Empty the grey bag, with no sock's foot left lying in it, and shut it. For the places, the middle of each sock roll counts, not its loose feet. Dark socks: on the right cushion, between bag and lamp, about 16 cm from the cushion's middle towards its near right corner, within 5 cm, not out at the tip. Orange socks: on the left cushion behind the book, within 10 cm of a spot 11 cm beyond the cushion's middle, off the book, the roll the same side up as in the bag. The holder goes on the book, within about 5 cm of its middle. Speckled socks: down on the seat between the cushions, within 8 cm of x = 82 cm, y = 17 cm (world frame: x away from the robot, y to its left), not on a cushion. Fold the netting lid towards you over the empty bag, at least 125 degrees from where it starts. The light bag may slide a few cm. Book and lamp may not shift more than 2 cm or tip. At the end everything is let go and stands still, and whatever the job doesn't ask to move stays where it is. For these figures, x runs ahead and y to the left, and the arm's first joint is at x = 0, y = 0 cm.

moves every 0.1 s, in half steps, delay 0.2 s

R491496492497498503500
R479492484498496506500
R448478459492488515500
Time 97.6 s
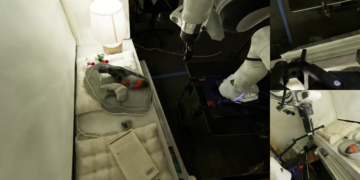C557 R560613380519596522492523403087e663516366

R421466438487482523500
R388450409481476531500
R367440394477470535500
R352434386474468538500
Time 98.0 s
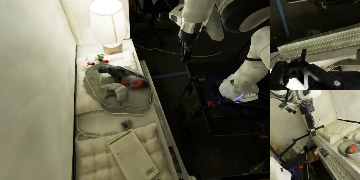C557 R551610373507598519497519402087e663516366

R347434384473466540500
R359442394477468535500
R372448406479472532500
R402462430485478524500
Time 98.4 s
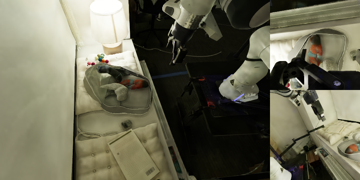C557 R531600356484599506509508401087e659515367

R427472449488484516500
R454482470492488509500
R472488483495492506500
R482492490495494503500
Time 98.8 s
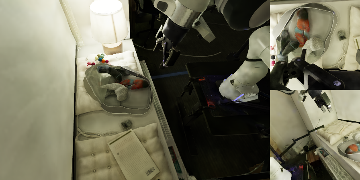C557 R519596348474597499516504401087e654515367

R488492492496496502500
R490492494496496502500
R490492494496496502500
R491494495
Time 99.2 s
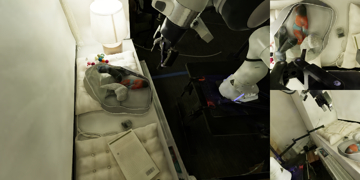C557 R518595347474596498517503402087e653515367

R494498498
R496500499
hold
hold
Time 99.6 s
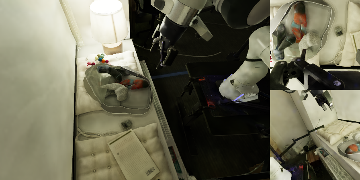C557 R517595347473596497519502402087e653515367

hold
hold
hold
R498508496502494501482
R495514493503488500482
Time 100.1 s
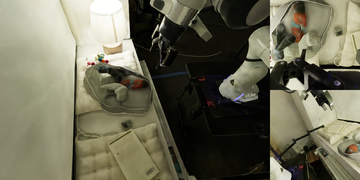C557 R517595347473596496519502402087e652515367

R486536482504472498485
R480556474507458495500
R468580464510442495500
R460596457511430494500
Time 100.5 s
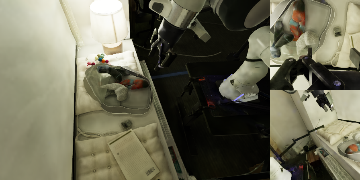C557 R516598344474596495530503405069e649515367

R452604452512424492500
R447606451512420492500
R446604450512418492500
R443602450511418494500
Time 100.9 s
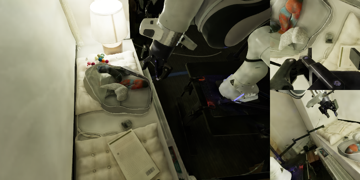C557 R511612338480598492563507423069e637516365

R443602450512418495500
R443600450512418495500
R444600445512418495500
R443600444512418492500
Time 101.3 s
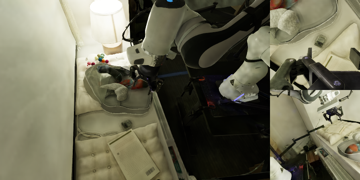C557 R504628331487599491589508456069e622521362

R443600444512418492500
R441602448514416493500
R443602453515416495500
R445602454517416493500
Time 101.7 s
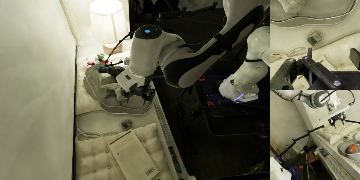C557 R498644322493599492600507497069e607528358

R448590459515424492500
R452582463512432492500
R460558476511448494500
R468538485510462495500
